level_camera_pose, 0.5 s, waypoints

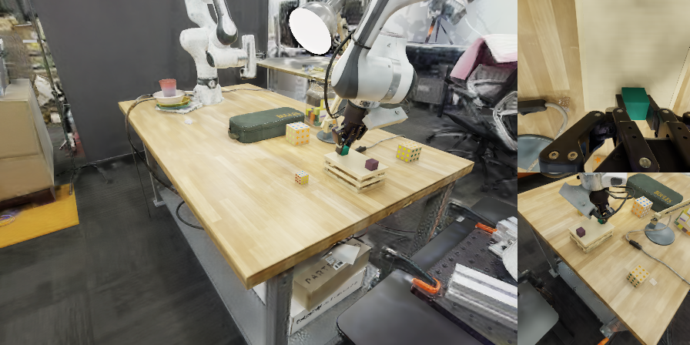R 262 380 827, -14 96 24, -87 0 -48, 25. Camera 460, -1 49 87, 100 1 0
R566595457486596524413500452025

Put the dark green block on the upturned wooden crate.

R566590457487597523413500451056
